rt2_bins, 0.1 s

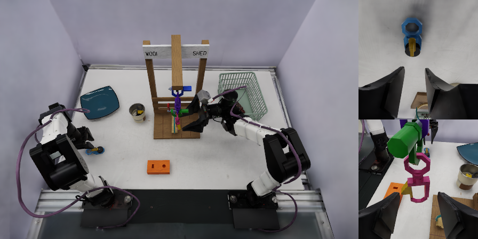R 264 -12 220, -19 98 -2, 98 19 -2, 57. L 227 403 81, 1 0 -100, 97 22 1, 31. Camera -165 14 956, 51 -1 -86, 0 -100 1

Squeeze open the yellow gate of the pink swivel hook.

0 128 129 129 128 128 128 74 128 127 124 128 128 128 156
